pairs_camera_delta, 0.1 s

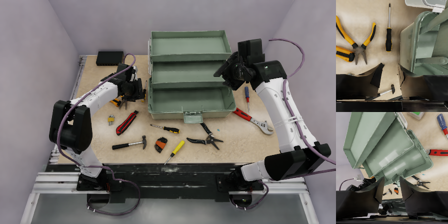R 218 -140 736, -8 -24 97, 72 66 22, 45. L -151 -69 926, 22 0 98, 97 -13 -22, 47. Camera 864, 0 -48 -88

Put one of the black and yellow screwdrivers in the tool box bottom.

R: position x=-1 y=+2 z=+7 rotation rx=-1.2 ry=+0.3 rz=-0.1 grip=+1 | L: position x=+10 y=-45 z=+6 rotation rx=+9.5 ry=+3.0 rz=+0.2 grip=+1
